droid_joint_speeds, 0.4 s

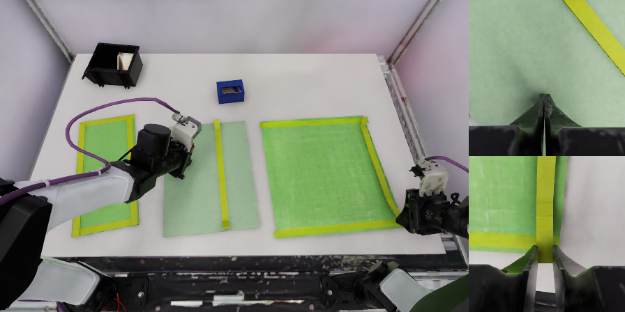R joints -50 68 34 -41 -25 -53, 167 -427 37, 48 9 -87, 13 -99 -3, 16. L joints -25 93 38 12 6 7, 339 131 23, 61 -42 -67, -56 -83 0, 0. Camera 3 8 709, 45 -1 -89, -1 -100 1

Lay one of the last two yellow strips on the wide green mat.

[0.00, -0.01, 0.00, 0.00, 0.01, 0.04, 0.99, 0.00, 0.00, 0.01, 0.00, 0.00, 0.00, 1.00]
